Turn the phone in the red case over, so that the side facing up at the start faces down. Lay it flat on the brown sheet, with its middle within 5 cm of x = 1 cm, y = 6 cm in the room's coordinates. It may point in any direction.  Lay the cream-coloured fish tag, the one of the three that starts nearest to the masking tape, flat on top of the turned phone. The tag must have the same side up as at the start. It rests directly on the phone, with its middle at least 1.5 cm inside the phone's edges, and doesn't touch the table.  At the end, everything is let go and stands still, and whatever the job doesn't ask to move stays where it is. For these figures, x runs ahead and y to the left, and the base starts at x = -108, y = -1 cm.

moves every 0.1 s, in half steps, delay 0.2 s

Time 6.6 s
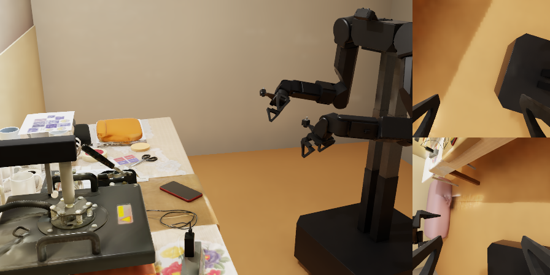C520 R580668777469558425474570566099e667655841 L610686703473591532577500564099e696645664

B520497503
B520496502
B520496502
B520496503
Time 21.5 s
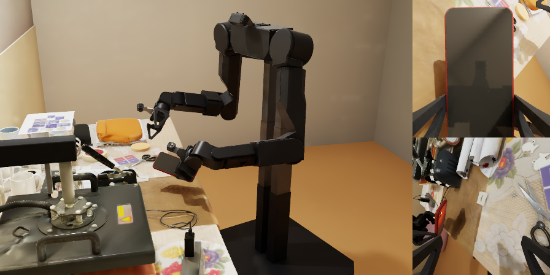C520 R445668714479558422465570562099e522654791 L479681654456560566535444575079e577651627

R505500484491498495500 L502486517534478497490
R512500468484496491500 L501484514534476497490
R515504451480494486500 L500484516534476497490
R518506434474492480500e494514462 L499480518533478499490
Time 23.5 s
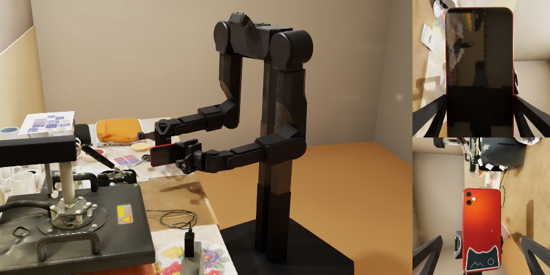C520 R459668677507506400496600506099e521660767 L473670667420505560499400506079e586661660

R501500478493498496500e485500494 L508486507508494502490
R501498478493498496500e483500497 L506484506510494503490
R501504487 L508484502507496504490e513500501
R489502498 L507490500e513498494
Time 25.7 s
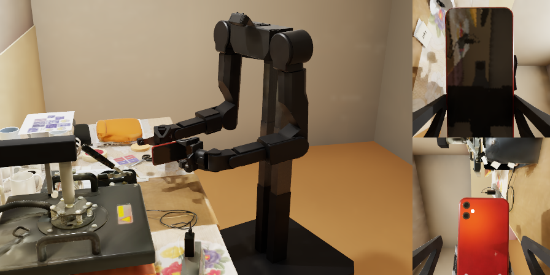C520 R460668666507500400501600500099e518661762 L474668669418501557499400500079e588661662

R508504486
R509502489
R512500484
R513500482e492500502
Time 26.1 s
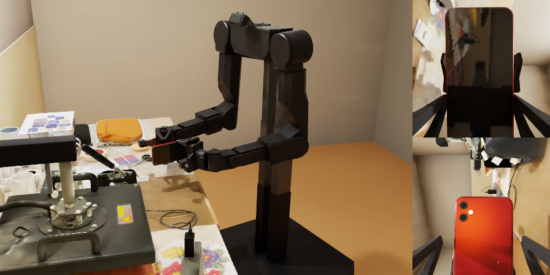C520 R462668663508500400501600500099e517661761 L474668669418501557499400500079e588661662

R512500484e490498506
R512502491
hold
R503502499501500498467
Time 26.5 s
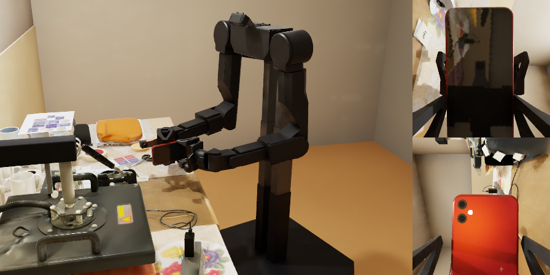C520 R463668661509500400501600500099e517660761 L474668669418501557499400500079e588661662

R504502498501500498467
R504500498500498500482
R504498498500498500488
R503498499500500500488
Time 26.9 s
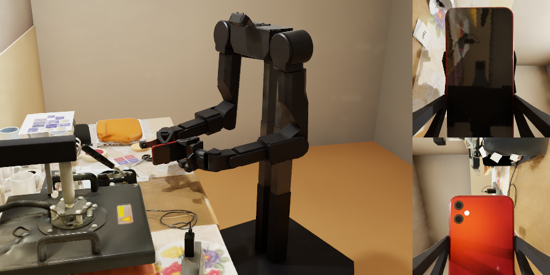C520 R463669661508501400502600501079e516660762 L474668669418501557499400500079e588661662

R504498498500500500488
R504500498
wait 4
L500502500500500500523
L500502500500500500523
L500504500501500498516
R495498504
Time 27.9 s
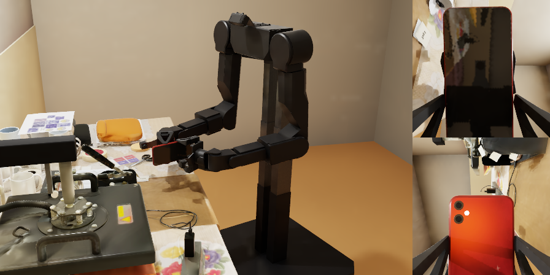C520 R464669660509501400502600501079e516660762 L474668669418501557500400501098e588661662

R495498504
R495498504
hold
L525502482
L547502463
L548506461
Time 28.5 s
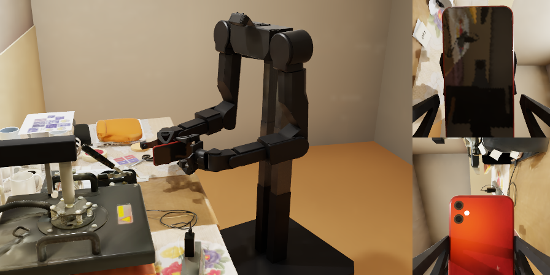C520 R464669660509501400502600501079e516660762 L474668669418499558500400499099e590660661

R498506499506498506490 L545506450489494496500
R498508499511498509490 L546496448484494495500
R498506499511498509490 L549494445484494495500
R498506496516494516490e469494517 L551498442480492491500
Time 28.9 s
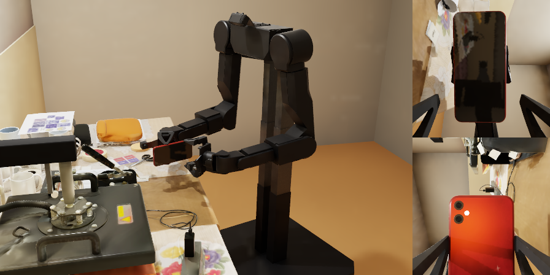C520 R464670660509504400500600504079e516660762 L482668662418503557498400502099e596659659

R501512491521492519490e463494515 L551498442475490488500
R498504492516494516490 L542492453478492494500
R494498490516494516490 L541492450478492494500
R498506487522492522490 L544496445476490490500
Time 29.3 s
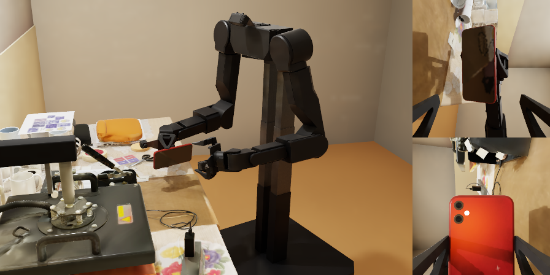C520 R464673661510518402490598517079e512659765 L493668651416516551491402516099e606655654

R497500489515494518490 L541496450479492492500
R496498491514494515490 L543496451477492491500
R499506490521494519490 L546496446475492488500
R496502491515494518490 L542494453480494491500
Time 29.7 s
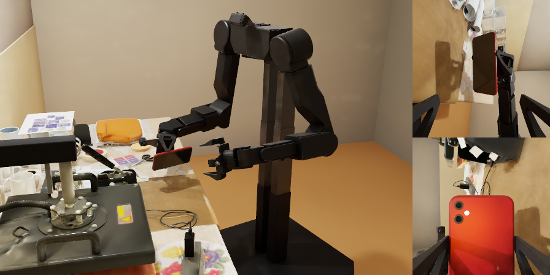C520 R464676660511534406478593531079e508659765 L499668643415528544484406529099e614652650

R495498488515494518490 L539494449479492492500
R494510490524494523490 L543494446476490490500
R498508487524490526490 L535496460482494492500
R496506486526490527490 L516494481492498498500
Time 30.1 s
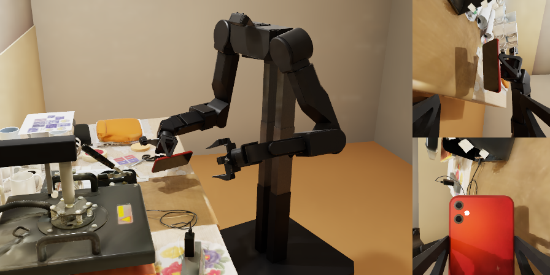C520 R464679659508550414465583544079e504658765 L508667634415540535475412541099e620649647

R495508488527492525490 L501496494
R498506487525492524490 L501498494
R498508487527490525490 L501498494
R497510489527490525490 L501498494
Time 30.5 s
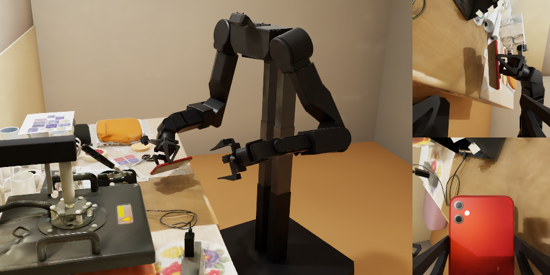C520 R463683658502567426449564557079e498656762 L510667632416542533474414543099e622647646

R495510488525492524490 L501498494
R496514491527492525490
R498516487528492523490
R498518487528492523490
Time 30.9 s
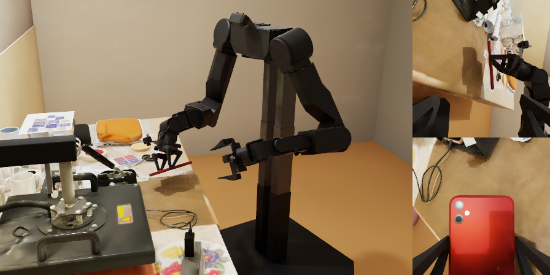C520 R462686657492580441436541565079e492654758 L510667631415542533474414544099e623647646

R497518485528492523490
R504518481526492522490
R502520480526492522490e492494454
R503524483526492520490
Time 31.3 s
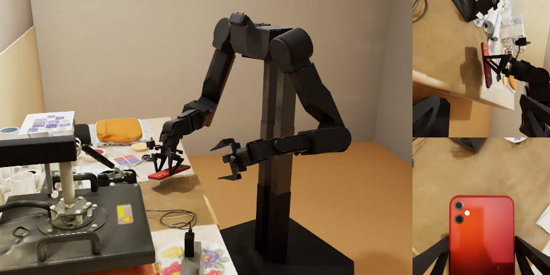C520 R461690657479589459429515568079e488652752 L510667631415542532474414544099e623647646

R504530486513496510490
R501528491506498506490
R496528500
R500524496
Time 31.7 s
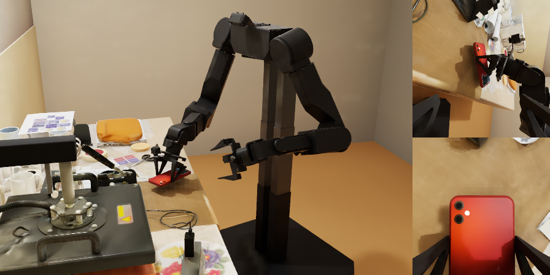C520 R462694656472590467426501567079e488652747 L510667631415542532474414544099e623647646

R504520493
R506516494
R507516495
R507518495
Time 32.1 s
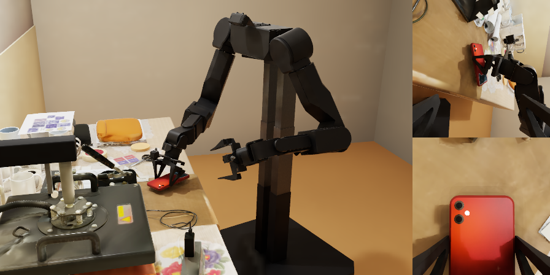C520 R460698656471590468426499567079e488652747 L510667631415542532474414544099e623647646

R507518495
R509514496
R506510497
R506506494501500498519
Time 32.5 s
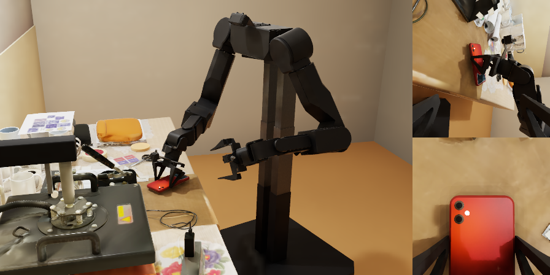C520 R460699656471590468426499567079e488652746 L510667631415542532474414544099e623647646

R506504494501500498519
R506504494501500498514
R504506498
R503504499
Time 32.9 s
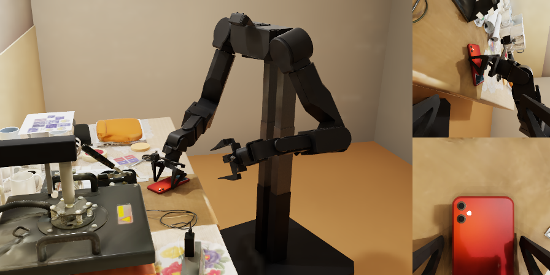C520 R461699655471590468426500567096e489652746 L510667631415542532474414544099e623647646

R502504501
R502504501
hold
hold
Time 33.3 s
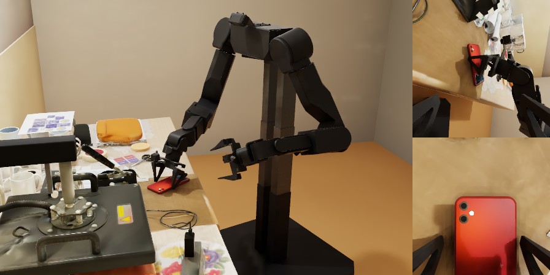C520 R461700655471590468426500567096e489652746 L510667631415542532474414544099e623647646

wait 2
R500472500
R498444499
R476412505495506504500
R454402519494516506500
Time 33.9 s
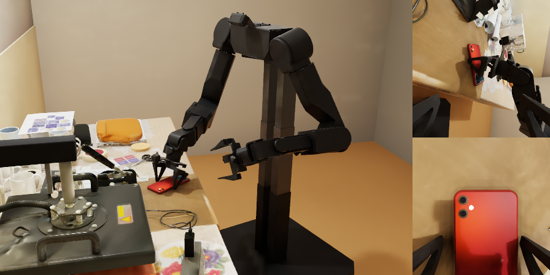C520 R464697656474592471426500567096e488651746 L510667631415542532474414544099e623647646

R435440540495522504491
R427478552496528502491
R434498554502526501495
R438502554503526499494
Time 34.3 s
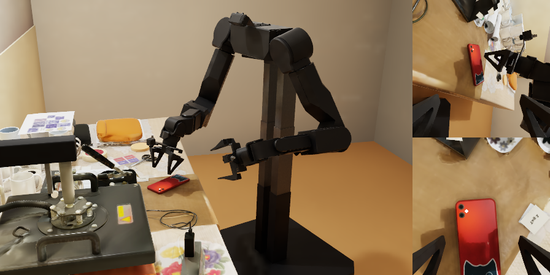C520 R455685660470591472435502576086e485650747 L510667631415542532474414544099e623647646

R434502557503530499494
R435502555502526501500
R432502557502526501494
R428500560502530501493
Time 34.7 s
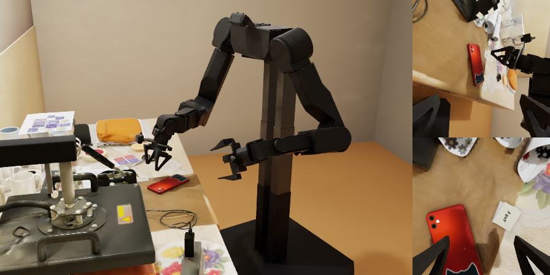C520 R446686668468592478449502586080e484650750 L510667631415542532474414544099e623647646

R433498556502526501500
R434498554503526499494
R432502560503530499494e474484517
R435500555502526501500e472484516
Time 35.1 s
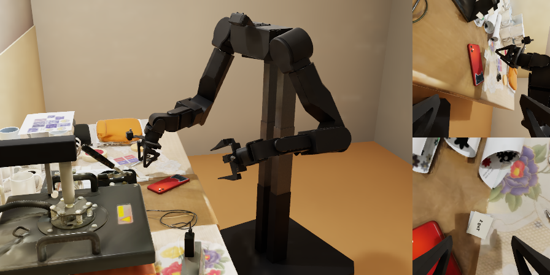C520 R436686677465593485465502594071e482649753 L510667631415542532474414544099e623647646

R431498559505526503493
R432502560503530499493
R438500554503526499500
R436500558503526499494
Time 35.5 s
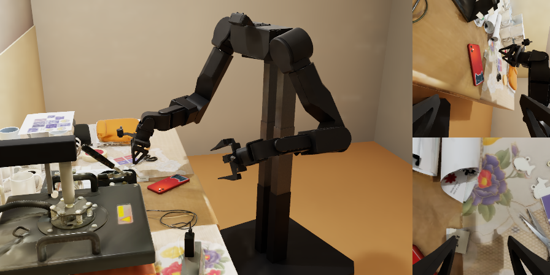C520 R426687686465593492482502598061e478646754 L510667631415542532474414544099e623647646

R431500562503530499494
R434498561503528499500
R435502559501522498500
R436506562502522497500
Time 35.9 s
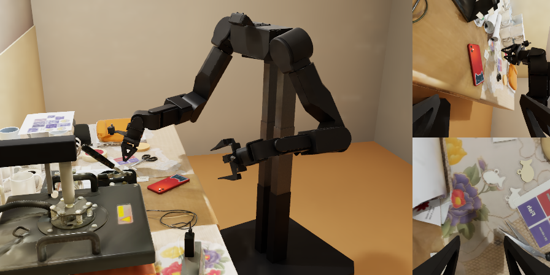C520 R415687694466594499499501600055e475644754 L510667631415542532474414544099e623647646

R439508564502520497500
R449502551501516498500
R460502544502512497500e478482515
R464504537501508498500e478482515
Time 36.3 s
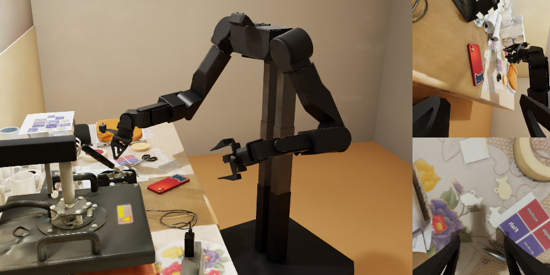C520 R406689702468595502511501599055e471641754 L510667631415542532474414544099e623647646

R461498539503506502500
R473502535503504499500
R478502526501504498500
R478500526
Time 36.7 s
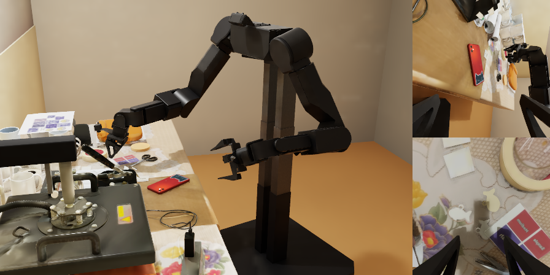C520 R402690706471596503514501599055e468639755 L510667631415542532474414544099e623647646

R474496529502506501500
R474496529502508501500
R475498527500506500500
R480496523
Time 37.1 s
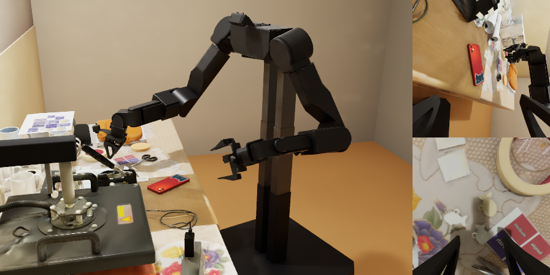C520 R400691708472596504515500599055e467638755 L510667631415542532474414544099e623647646

R484494523
R486494520
R485494517
R488494516
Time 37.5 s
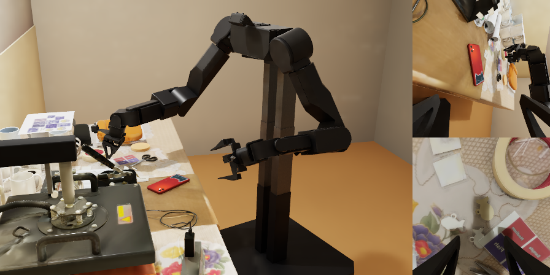C520 R399691708473596504515500599055e467637755 L510667631415542532474414544099e623647646

R488494516
R490494513
R493496505
R496498500
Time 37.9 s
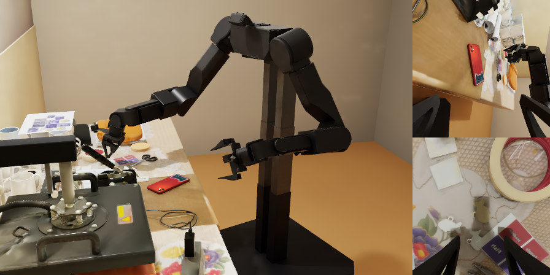C520 R398691710473596504517500599055e466637756 L510667631415542532474414544099e623647646

hold
hold
hold
R491516499
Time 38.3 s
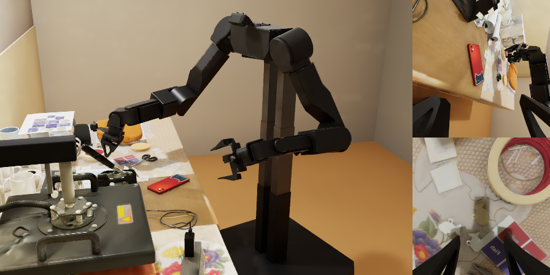C520 R397690710472596504517500599055e466637756 L510667631415542532474414544099e623647646

R482528499
R484530500
R496522491
R503520488
R504522489
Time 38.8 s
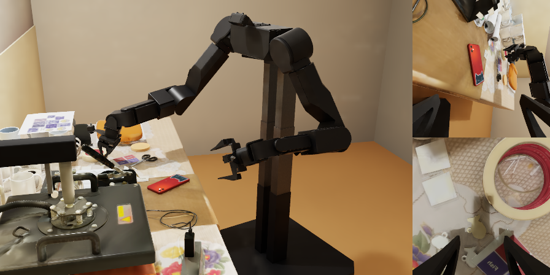C520 R393694712471596505517500598055e465636754 L510667631415542532474414544099e623647646

R503520490
R504520489
R503516488
R503516488
